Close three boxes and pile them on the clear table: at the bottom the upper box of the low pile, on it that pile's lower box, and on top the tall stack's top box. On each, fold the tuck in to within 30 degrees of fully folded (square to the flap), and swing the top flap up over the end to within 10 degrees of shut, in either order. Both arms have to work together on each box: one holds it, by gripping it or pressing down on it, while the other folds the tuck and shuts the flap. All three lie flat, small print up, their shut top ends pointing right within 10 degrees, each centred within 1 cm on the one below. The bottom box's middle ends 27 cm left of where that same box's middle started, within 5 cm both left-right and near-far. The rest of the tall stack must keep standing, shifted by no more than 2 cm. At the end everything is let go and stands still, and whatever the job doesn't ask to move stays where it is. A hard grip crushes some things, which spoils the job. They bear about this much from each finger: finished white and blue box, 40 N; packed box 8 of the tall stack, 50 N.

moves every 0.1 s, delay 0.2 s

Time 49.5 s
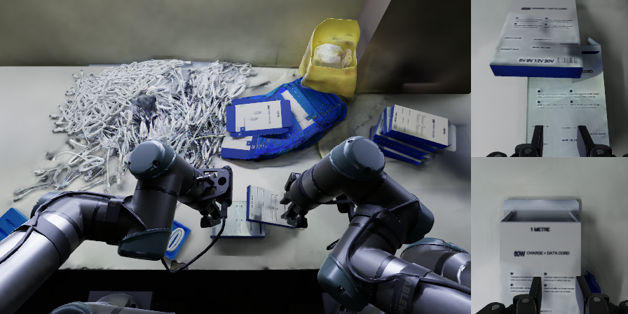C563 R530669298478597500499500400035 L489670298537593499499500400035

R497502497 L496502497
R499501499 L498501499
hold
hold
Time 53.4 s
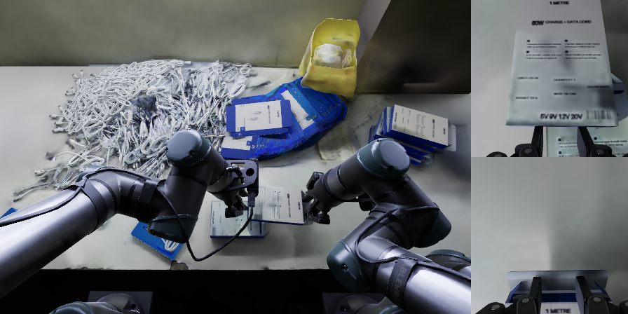C563 R548675303479598501496500400035 L505671305537593498496500400035

R496488501 L502498500
R496493502 L502498501
R496495502 L502498501
R496497501 L502498500
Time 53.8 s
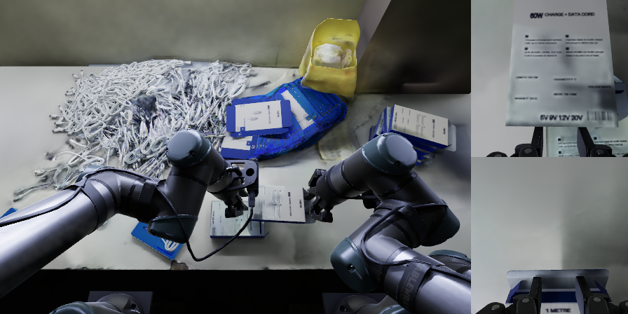C563 R548671303479598501496500400035 L505671305537593498496499400035

R497497501 L502498500
R497497501 L502498500
R497498501 L502498500
R497498501 L502498500
R497498501 L502498500
R497498501 L502498500
R497498501 L502498500
R497498501 L502498500
R497498501 L503499500
R497498501 L503499500
R495498501 L501499500
R493498500 L500499499
R489499499 L496499498
R487499499 L493500496
R483500498 L490500496
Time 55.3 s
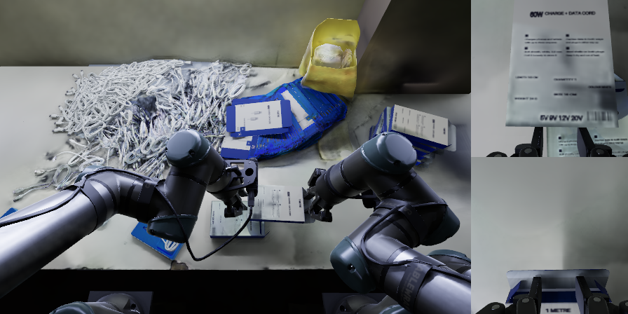C563 R547671303479598501496500400035 L504672305537593498496500400035

R482500497 L489500495
R482501497500499501500 L489500495500499499500
R482500497 L489500494
R482500498 L489501495
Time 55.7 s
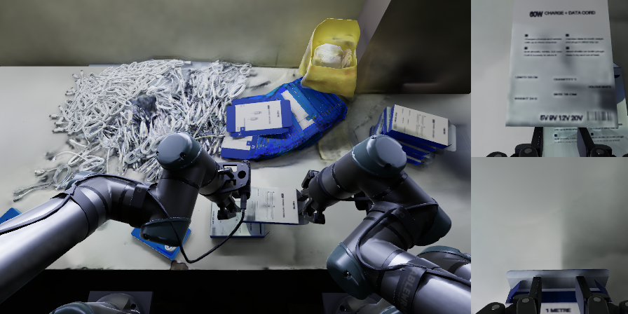C563 R542671301479598501496500400035 L499672303537593498496500400035

R482500497 L489501495
R482500497500499501500 L489501495
R482500497 L489501494500499499500
R482500498501498501500 L489500495
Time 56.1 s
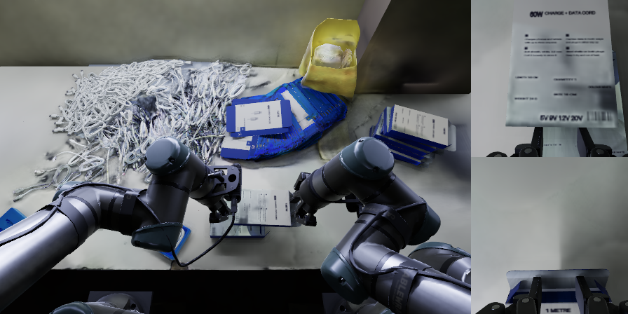C563 R537672300479598500497500400035 L494673302536593499497500400035

R482500498 L489500495
R481500498 L488501495
R481500497 L488501495
R481500497 L488501495
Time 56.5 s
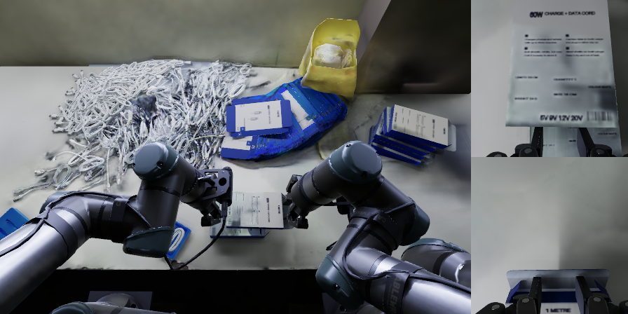C563 R532673299479598500498500400035 L489674300536593499498500400035

R482500497 L489501495500499499500
R482500497500499501500 L489501495
R482499497 L489501495
R482499498 L489501495
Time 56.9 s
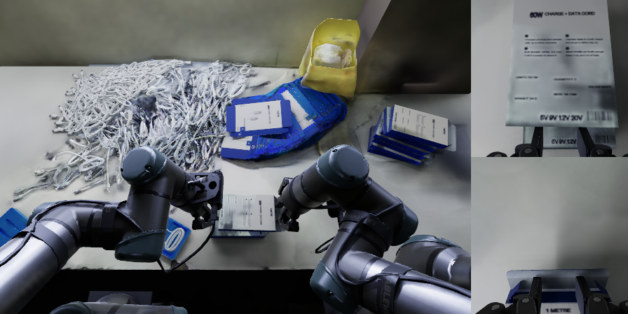C563 R527674297479598500498500400035 L484675298537593500499500400035

R484499498 L490501496
R487499499500499502500 L493500497
R490498500 L496500498
R493498501
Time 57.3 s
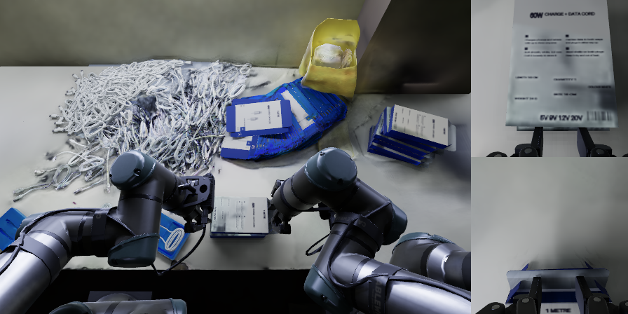C563 R522675296479598500499500400035 L480675297537593500499500400035

R495497501
R496497501 L502499499
R496497501 L502499499
R496497501 L502499499
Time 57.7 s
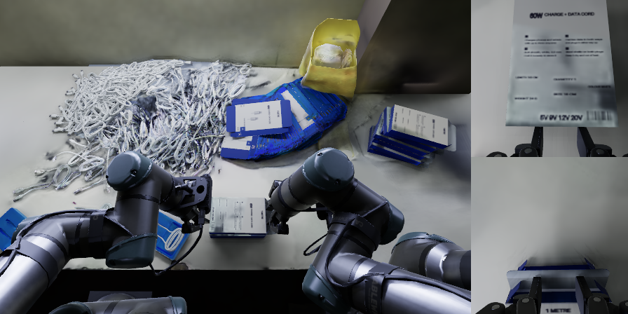C563 R522675296478598499500499400035 L479675297537593500499500400035

R496497501 L502500499
R496497501 L502500499
R496497501 L502500499
R496497501 L502499499
R496497501 L502499499
R496497501 L502499499
R496497501 L502500499
R496497501 L502500499
R496498500 L502502499
R496500500 L502505498500499499500
R496502500 L502507498
R496503500 L503507498
R502502500 L498503499
R507500500501499502500 L493500499
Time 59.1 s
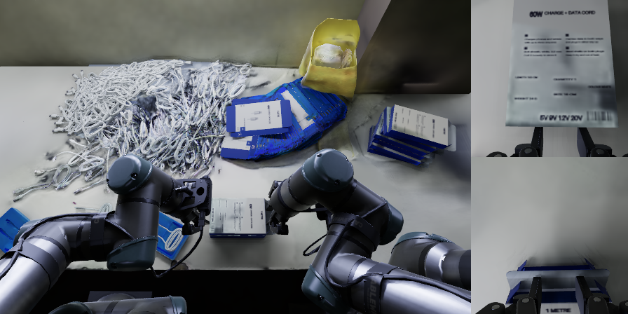C563 R522676296478598500500499400035 L479677296537593500500500400035

R510497500501499508500 L493493500
R510497500500500513500 L496489500
R511496500500500519500 L499483501
R512496500500500521500 L499481501
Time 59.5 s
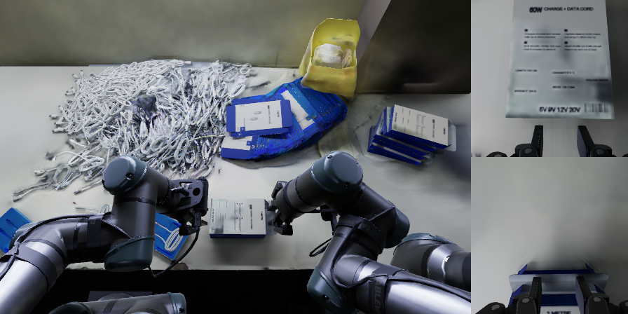C563 R524676296470595500500500400035 L477676296538593500500500400035

R512496500500500520500 L504483501
R510497500500500517500 L509487501
R510499500500500515500 L525493500
R512500499500500515500 L537497500
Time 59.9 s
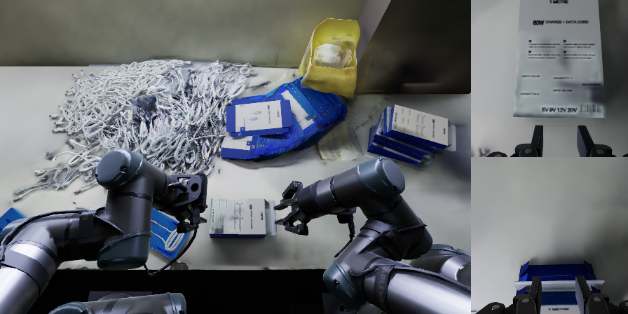C563 R528674296447585500500500400035 L478670296538593500500500400035

R512501499500500514500 L544500499
R511501499500500513500 L541500500
R506508500500500509500 L527502500
R502515500500500506500 L516504500
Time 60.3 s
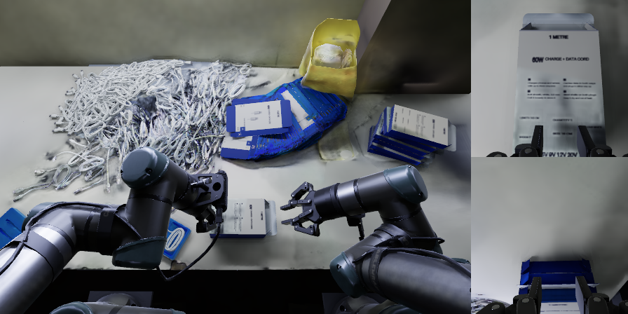C563 R532674296433574500500500400035 L492669296538593500500500400035

R497524500 L504506500
R496527499 L502508500
R495523499 L500508500
R496518499 L500507500
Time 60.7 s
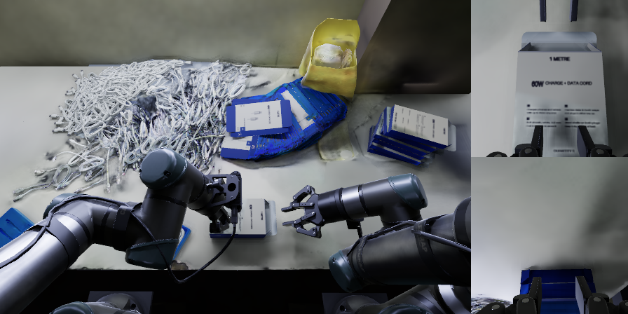C563 R532681296429571500500500400035 L496671296538593500500500400035

R497510500 L500504500
R498506500 L500503500
hold
hold
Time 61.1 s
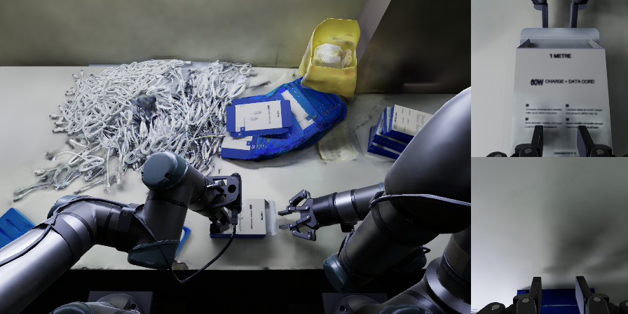C563 R531686296429571500500500400035 L496673297538593500500500400035

hold
hold
R496500500 L499501499
R492500500
R486499500
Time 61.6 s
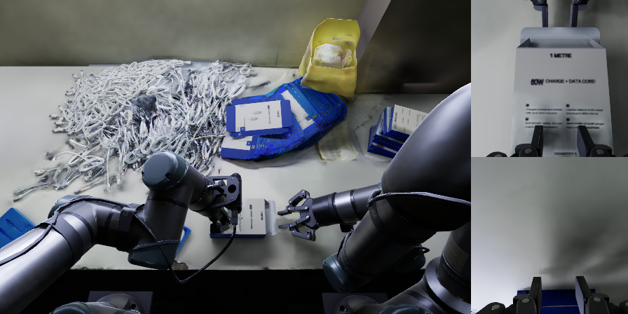C563 R530686296429571500500500400035 L496673297538593500500500400035

R483497500
R486490500
R490484501
R495480501
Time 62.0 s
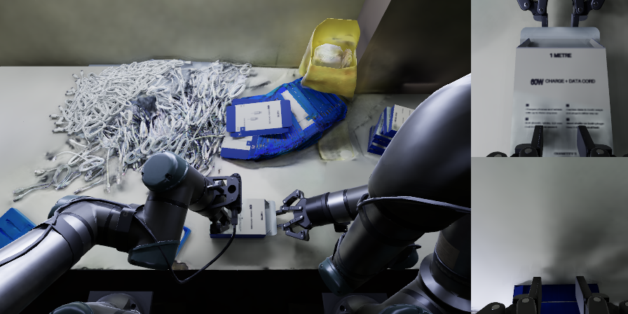C563 R525685296429571500500500400035 L496673297538593500500500400035

R495481500
R494482500
R492483500
R491485501
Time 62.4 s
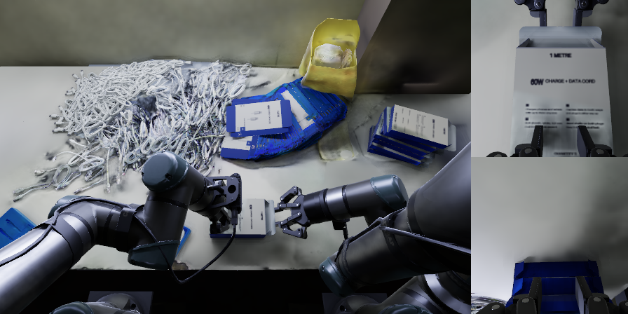C563 R523678296429571500500500400035 L496673297538593500500500400035

R490485500
R489488500
R488489500
R488495501
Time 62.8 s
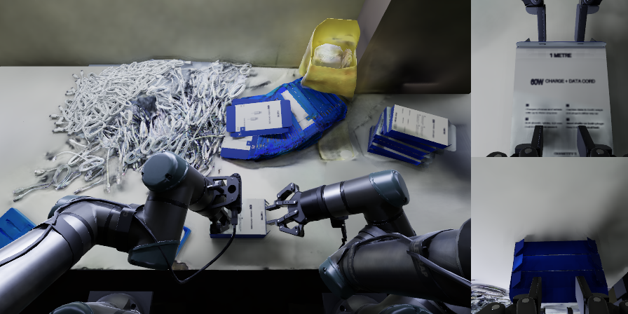C563 R520673296429571500500500400035 L496673297538593500500500400035

R488498501
R490501500
R491500500
R495495500 L500496500
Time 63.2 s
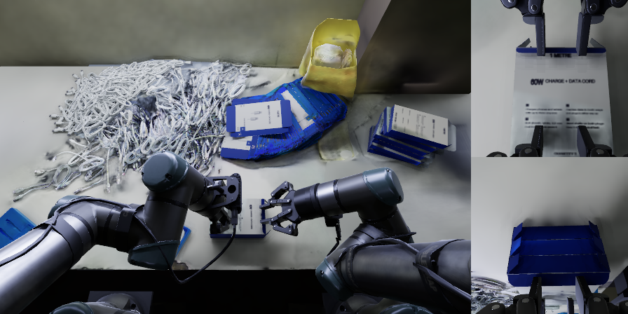C563 R515672296429571500500500400035 L496673297538593500500500400035

R498489500 L500492500
R505480500500500497500 L491481500
R508475500500500494500 L482473501
R513466501500500490540 L466462502500500499540
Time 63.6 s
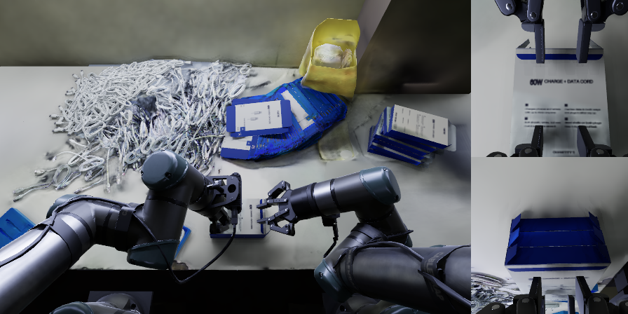C563 R515669296430571499500499400035 L495671296537593500500499400035

R515462500500500487540 L457458502500500498540
R516459500501500486540 L452456502501500497540
R516462500501500486540 L455458502501500498537
R511472500500500490528 L467469502501500498524
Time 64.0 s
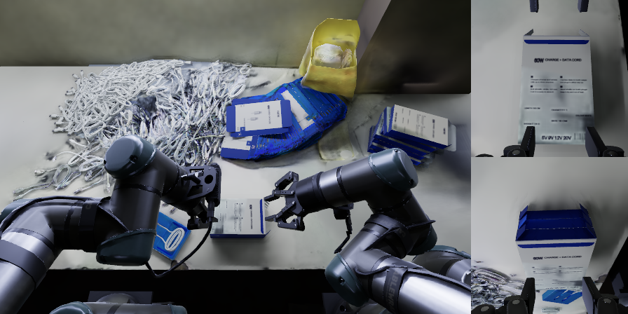C563 R520656296442581500500500400059 L481657296539592499500499400064

R508481500500500494517 L478478502500500499511
R503492500500500498505 L491491501
R501496500 L496495501
hold
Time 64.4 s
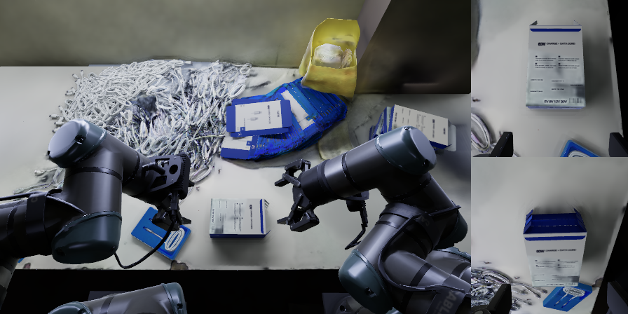C563 R523648296450587500500500400088 L472648296541591499500499400087

hold
hold
hold
hold
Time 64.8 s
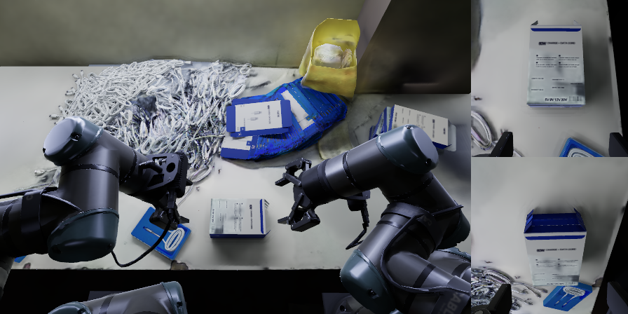C563 R523648296450587500500500400088 L471648296541591500500499400087

hold
hold
hold
hold
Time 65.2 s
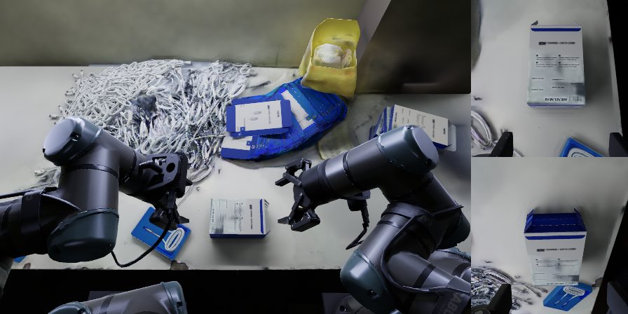C563 R523648296450586500500500400088 L471648296541591500500499400087

hold
hold
hold
hold
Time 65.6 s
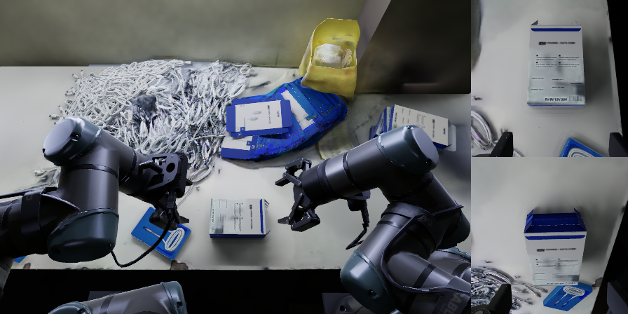C563 R523648296450586500500500400088 L471648296541591500500499400087

done
